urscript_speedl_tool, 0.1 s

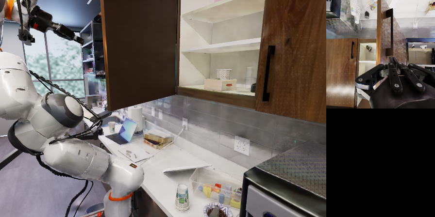R -332 -110 801, 80 44 41, -46 1 89, 2. Camera 786, 0 21 98, 100 0 0

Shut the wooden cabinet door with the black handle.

speedl(in_tool([-0.039, 0.068, 0.078, 0.45, -0.01, 0.27]), a=5)
rq_move(250)
